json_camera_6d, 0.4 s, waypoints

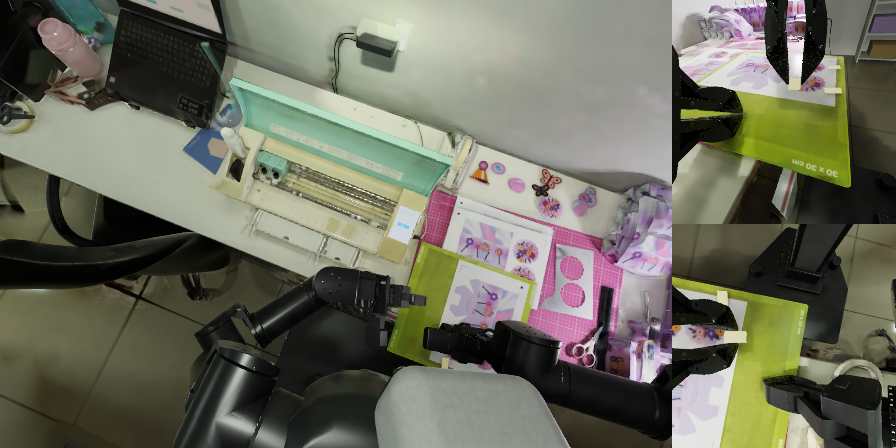R 281 303 956, -16 19 97, 16 -96 22, 17. L 246 220 1012, 71 26 66, -69 7 72, 0. Camera 1051, 0 -24 -97
{"right": {"position": [0.281, 0.303, 0.956], "rotation": [-0.973, -0.194, -0.125, 0.163, -0.962, 0.219], "gripper": 0.017}, "left": {"position": [0.246, 0.220, 1.012], "rotation": [-0.135, 0.964, -0.229, -0.692, 0.074, 0.718], "gripper": 0.000}}

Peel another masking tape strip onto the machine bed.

{"right": {"position": [0.250, 0.195, 0.930], "rotation": [-0.900, -0.422, -0.111, 0.395, -0.895, 0.206], "gripper": 0.013}, "left": {"position": [0.246, 0.220, 1.012], "rotation": [-0.135, 0.964, -0.230, -0.694, 0.073, 0.716], "gripper": 0.000}}
